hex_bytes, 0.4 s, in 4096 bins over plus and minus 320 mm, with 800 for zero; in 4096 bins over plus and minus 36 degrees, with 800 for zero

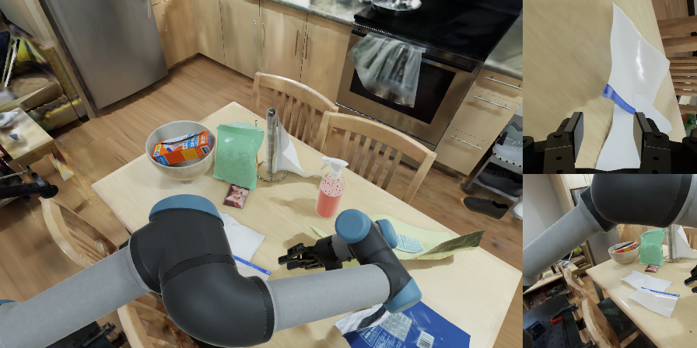R 78 844 408, -81 58 2, -58 -81 -5, 39. Camera 917, 0 75 66, 100 0 0

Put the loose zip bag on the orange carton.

7F880C802804804808896
